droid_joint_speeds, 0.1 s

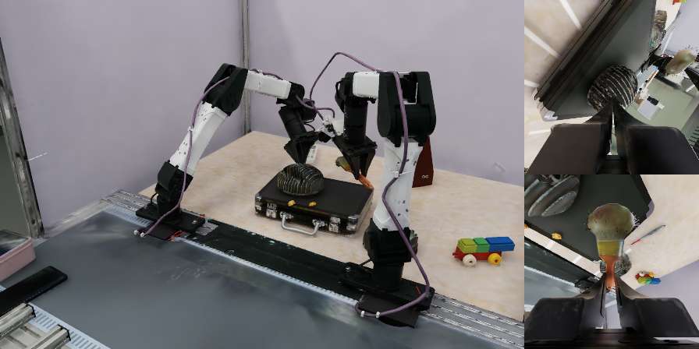R joints 37 90 80 -70 6 -12, 240 -151 165, 20 3 -98, 74 -66 13, 18. L joints -23 129 111 -74 45 3, 319 45 118, -31 -64 -71, -29 -64 71, 0. Camera -836 -459 670, 79 44 -42, 49 -87 0

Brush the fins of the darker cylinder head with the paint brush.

[-0.53, -0.05, -0.15, 0.19, -0.13, -0.20, 1.00, 0.00, -0.12, 0.03, -0.02, 0.00, 0.00, 1.00]
